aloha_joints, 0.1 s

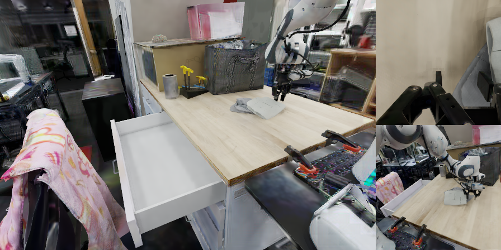R joints -18 49 -11 -94 18 142 -43, 602 -304 208, 2 4 -100, -3 100 4, 52. Camera -109 564 629, 81 -33 -48, -41 -91 -7
[-0.308, 0.855, -0.185, -1.648, 0.319, 2.479, -0.745, 0.59]

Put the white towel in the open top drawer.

[-0.262, 0.790, -0.218, -1.734, 0.285, 2.495, -0.717, 0.58]
